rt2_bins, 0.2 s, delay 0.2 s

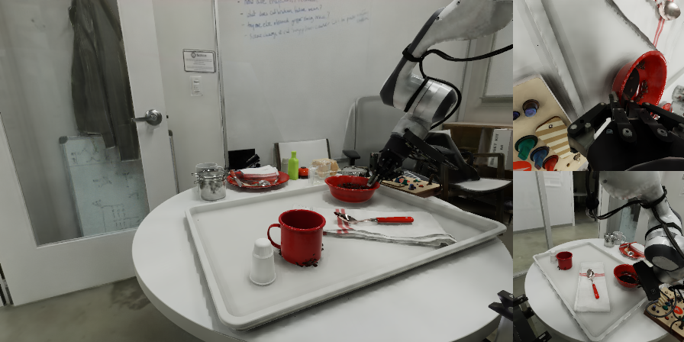R 623 -199 51, 19 52 -83, 30 78 55, 7. Camera 124 483 300, 86 -45 -25, -47 -88 -3

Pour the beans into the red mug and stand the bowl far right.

0 128 128 128 127 128 128 159
